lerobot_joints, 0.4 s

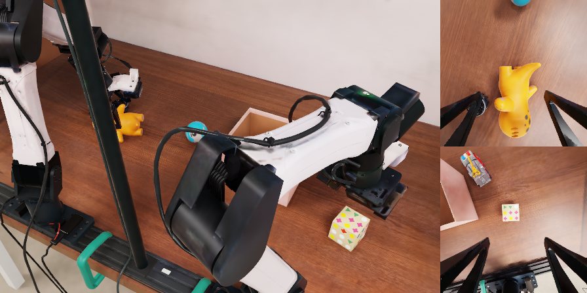R joints -22 62 55 -63 -2 -5, 214 -330 178, 34 -10 -93, -29 -96 0, 84. L joints 19 101 64 -46 20 88, 331 304 72, 23 -29 -93, -92 -37 -12, 99. Camera -318 -332 717, 66 35 -66, 46 -89 0
{"right_j1.pos": -22.5, "right_j2.pos": 62.0, "right_j3.pos": 54.6, "right_j4.pos": -62.9, "right_j5.pos": -1.7, "right_j6.pos": -5.3, "right_grip.pos": 85, "left_j1.pos": 19.4, "left_j2.pos": 100.8, "left_j3.pos": 63.6, "left_j4.pos": -45.6, "left_j5.pos": 20.2, "left_j6.pos": 88.2, "left_grip.pos": 99}

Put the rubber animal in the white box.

{"right_j1.pos": -22.5, "right_j2.pos": 62.0, "right_j3.pos": 54.6, "right_j4.pos": -62.9, "right_j5.pos": -1.7, "right_j6.pos": -5.3, "right_grip.pos": 85, "left_j1.pos": 18.5, "left_j2.pos": 104.3, "left_j3.pos": 61.8, "left_j4.pos": -41.7, "left_j5.pos": 18.8, "left_j6.pos": 86.7, "left_grip.pos": 100}
